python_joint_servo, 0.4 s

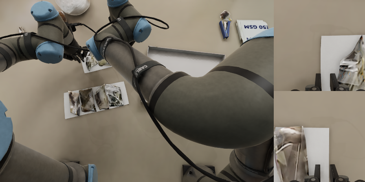R joints -51 -133 -77 -62 91 22, 644 58 33, 0 0 -100, 29 -96 0, 17. L joints -78 -114 -108 -50 91 -5, 572 292 32, -1 0 -100, 29 -96 0, 17. Camera 216 -28 695, 28 2 -96, 3 -100 -1
right.servo_j([-0.887, -2.314, -1.338, -1.076, 1.596, 0.390])
right.gripper.move(0.017)
left.servo_j([-1.367, -1.987, -1.885, -0.869, 1.583, -0.090])
left.gripper.move(0.017)

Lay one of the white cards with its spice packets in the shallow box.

right.servo_j([-0.888, -2.321, -1.345, -1.063, 1.596, 0.389])
left.servo_j([-1.367, -1.996, -1.893, -0.853, 1.583, -0.090])
left.gripper.move(0.016)
